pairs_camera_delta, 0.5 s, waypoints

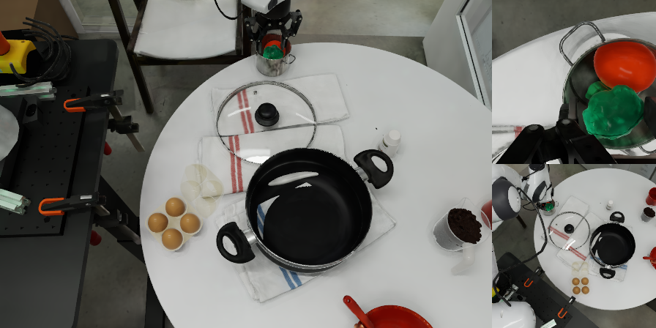R 64 -297 933, 0 46 89, 99 -14 7, 57. Camera 765, -2 -46 -89

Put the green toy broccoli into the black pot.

position x=+7 y=+7 z=+18 rotation rx=+0.2 ry=+0.7 rz=-1.2 grip=-40
